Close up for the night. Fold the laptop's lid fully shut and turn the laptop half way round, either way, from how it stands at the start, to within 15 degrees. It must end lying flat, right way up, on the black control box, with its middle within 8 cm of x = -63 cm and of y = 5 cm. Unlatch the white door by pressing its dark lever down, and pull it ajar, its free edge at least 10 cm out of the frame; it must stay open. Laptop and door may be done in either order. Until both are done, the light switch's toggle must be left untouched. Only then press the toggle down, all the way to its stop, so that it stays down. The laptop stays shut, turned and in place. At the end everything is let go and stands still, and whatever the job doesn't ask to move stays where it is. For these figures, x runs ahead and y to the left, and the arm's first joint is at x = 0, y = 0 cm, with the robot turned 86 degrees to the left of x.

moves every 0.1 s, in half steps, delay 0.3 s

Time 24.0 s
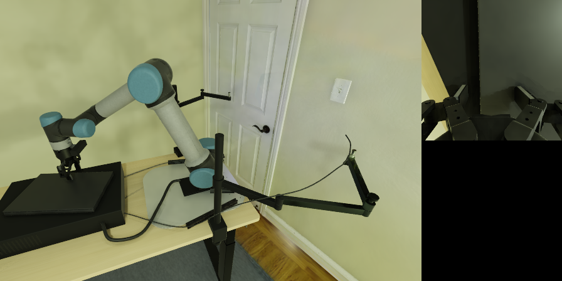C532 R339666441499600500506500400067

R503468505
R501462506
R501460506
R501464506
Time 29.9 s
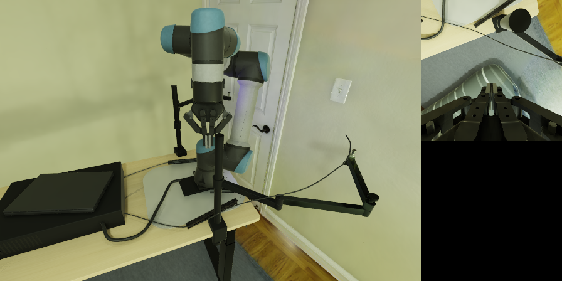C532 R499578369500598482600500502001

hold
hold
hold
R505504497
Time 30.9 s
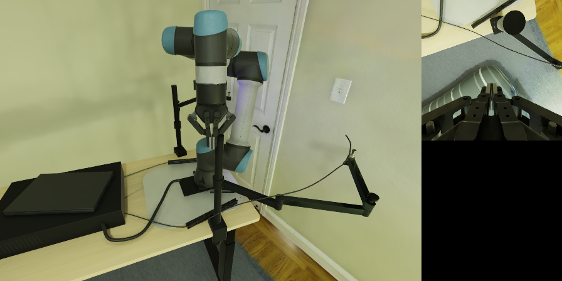C532 R502579369501598483600500506001

R718534523485428492499
R744540547484418491499
R764542576483410489499
R706532570486428491499
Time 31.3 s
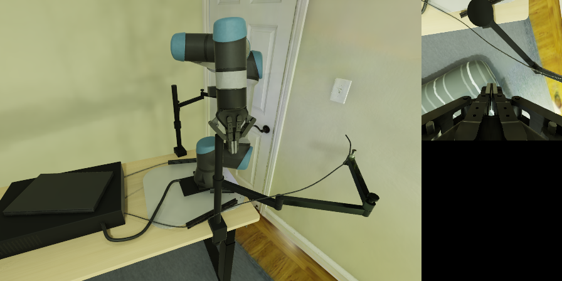C532 R519582368507598480597498525001

R716534596487424489499
R721536628488418486499
R675528609490436489499
R689532644490426485499
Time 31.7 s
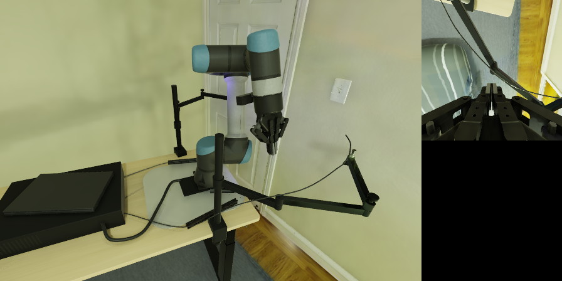C532 R548587375518596478583497556001

R695536680489418483499
R653528652491434487499
R660532692492424484499
R653534727492416484499
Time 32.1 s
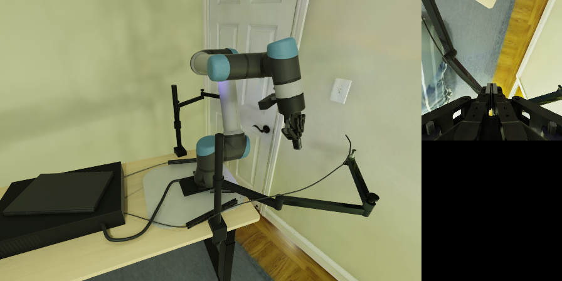C532 R572591389529594482562496578001

R619526686494432485499
R613530723493424483499
R598532749495420482499
R571524702497436486499
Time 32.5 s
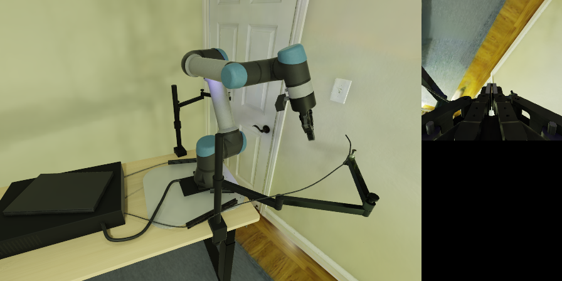C532 R592596411540591490534496594001

R561526730496430484499
R541528745498428483499
R526528767500422482499
R513522713499438485499
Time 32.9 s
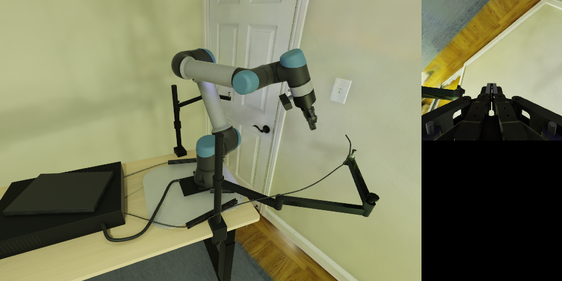C532 R604599438547588502503496600001

R497520712501440486499
R481520700501442486499
R472518696501444486499
R465518681502448487499
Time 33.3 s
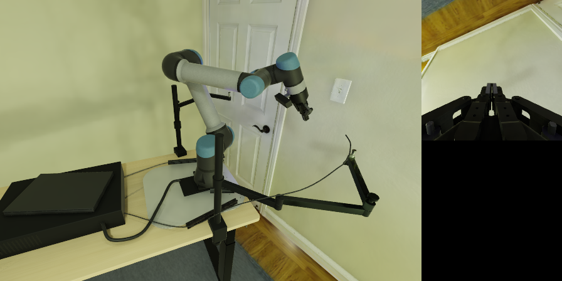C532 R608603466550585516474497596001

R465514652501456488499
R471510612500468491499
R479504572501478493499
R487500541500488496499
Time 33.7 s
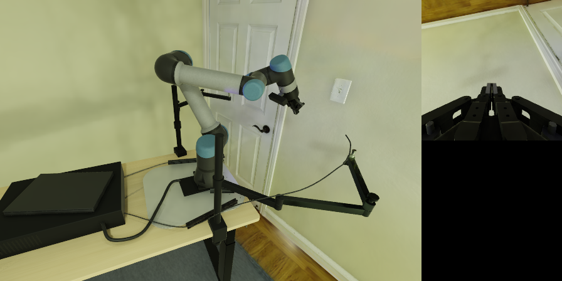C532 R606606490549583528452498588001

R494498519501494497499
R497496508
R499496503
hold
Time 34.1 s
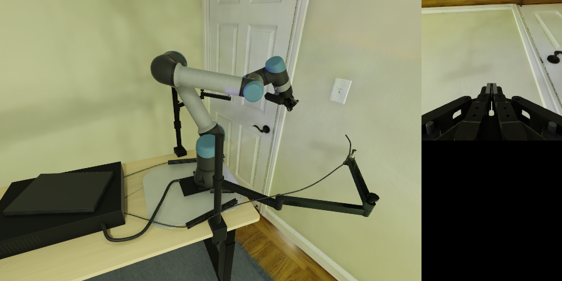C532 R603607500548581534443500582001

hold
hold
hold
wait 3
R504502503
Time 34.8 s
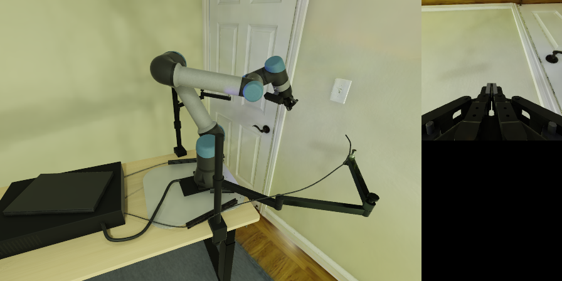C532 R602606501548581534442500582001

R515508512
R531516529
R550528553
R570540581501500502499
R587556613
R596572648504500503499
R595594685
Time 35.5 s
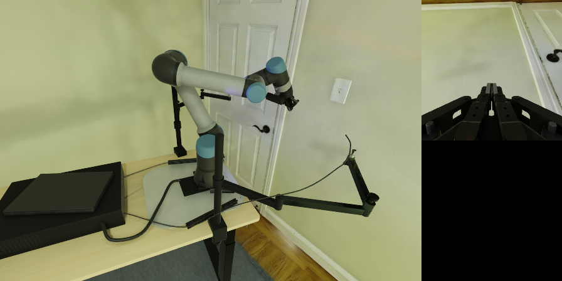C532 R605608504548581534442500582001

R585614722507500501499
R562594682
R544612707508500498499
R523630732510500497499
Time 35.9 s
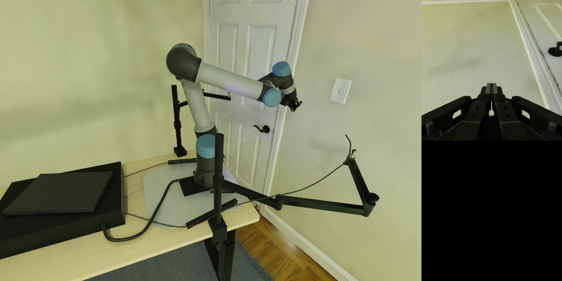C532 R616616520547581535442498581001

R511606689508500498499
R489628719512500496499
R459648739514500497499
R460622693512500498499
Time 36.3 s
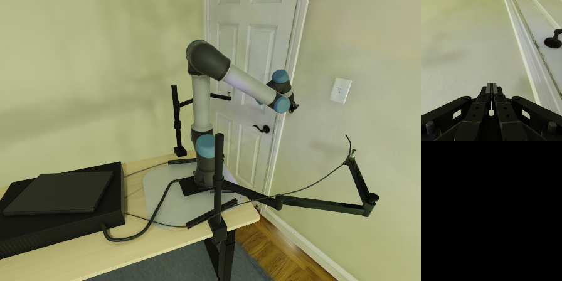C532 R623630545547580538442496581001

R434642713515500499499
R405654718517500498499
R417624673513500500499
R393636679515500499499
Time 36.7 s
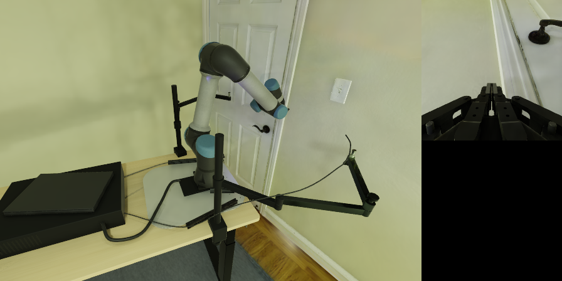C532 R620645570548577542442493581001

R377640669518500500499
R360644664519500501499
R387614625514500501499
R390606608514500501499
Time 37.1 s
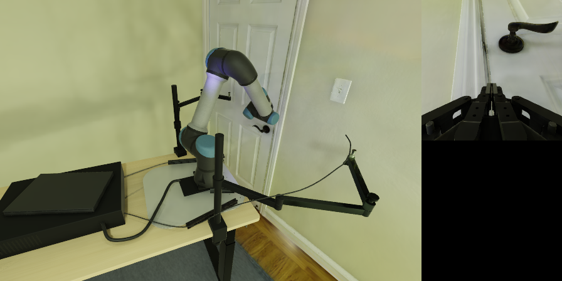C532 R609661593548574547441488580001

R403588585512500501499
R421570564510500502499
R445550545507500501499
R467532527
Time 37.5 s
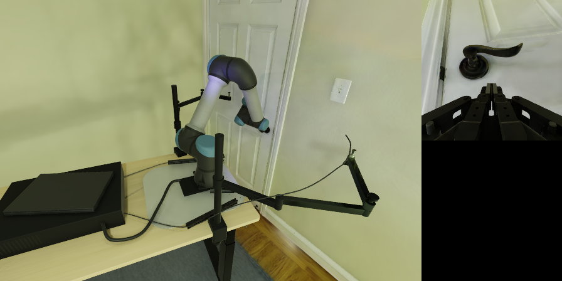C532 R595676610548571552441482579001

R483518516
R493510508
R497506504
R499504503
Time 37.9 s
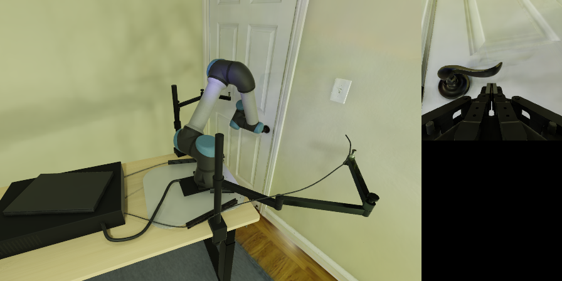C532 R587682616548569554441479578001

hold
hold
hold
hold
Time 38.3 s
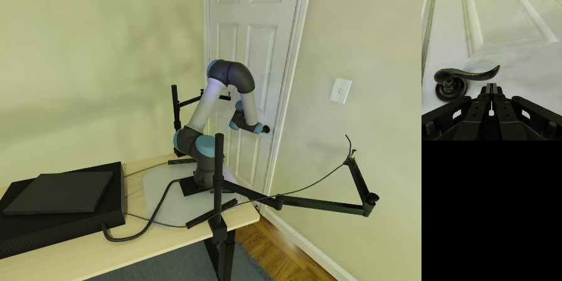C532 R586684616548569554441479578001

hold
R509502504503508494499
R515506508507514487499
R525512514510522481499
R532516517514528475499
R532516517515528476499
R533516519516528474499
R534518521517530473499
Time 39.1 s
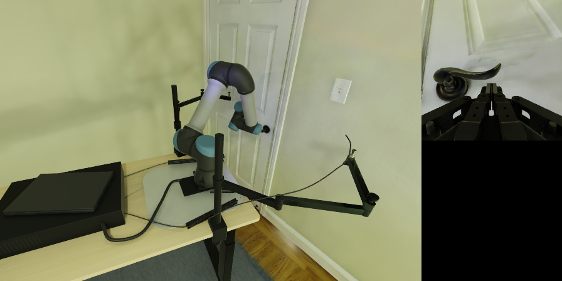C532 R588684617553566553445480581001

R527516517515526476499
R521524514508518480499
R512530510501512484499
R506536506494508485499
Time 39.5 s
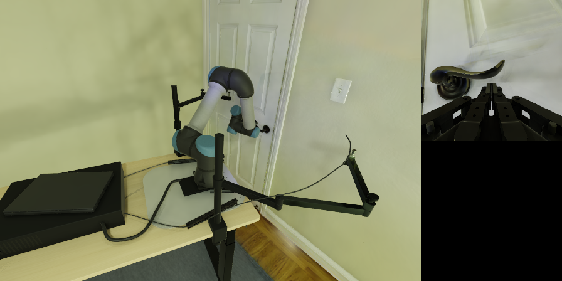C532 R592686620566556550452480586001

R500542504481504481499
R498544505471502475499
R497548504461500469499
R498550501455500465499
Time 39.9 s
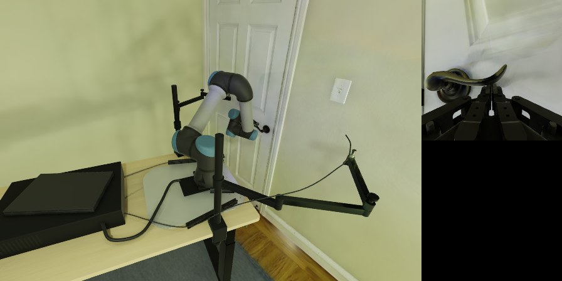C532 R594689621573550546457482588001

R499550498451500463499
R500550496449500464499
R503550492448500462499
R505550488448500462499
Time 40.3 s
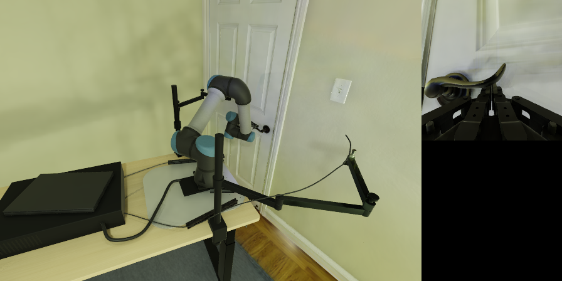C532 R594695622579547539456500590001

R505546488453500466499
R507542487456500469499
R496532484468502478499
R487524480479504486499
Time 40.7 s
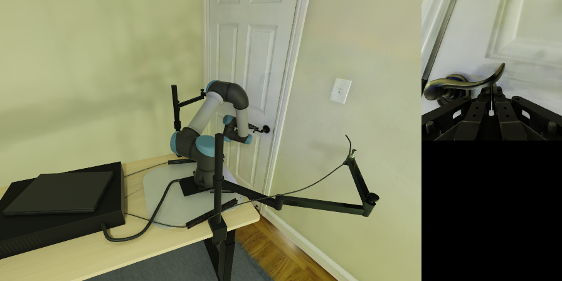C532 R595700621587540530458526587001

R474514477491506496499
R466506477501506502499
R460500476508506507499
R461496478512506510499
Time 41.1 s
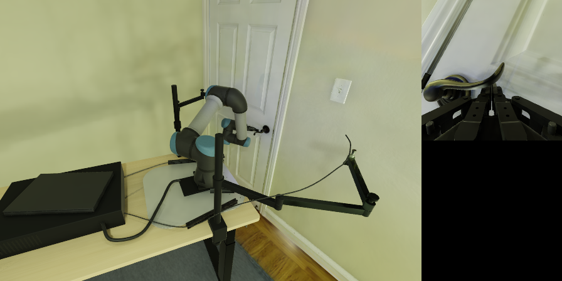C532 R595703620591535524462542583001

R459490479515506512499
R459486479519508515499
R458482479522508516499
R458480479523508517499
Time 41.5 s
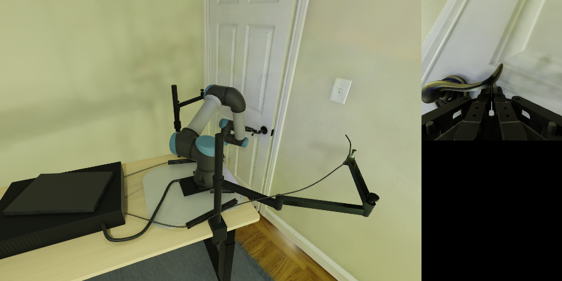C532 R591703617591536522464539585001

R469484485518506513499
R469484485518506513499
R467484484518506513499
R464482483519506515499
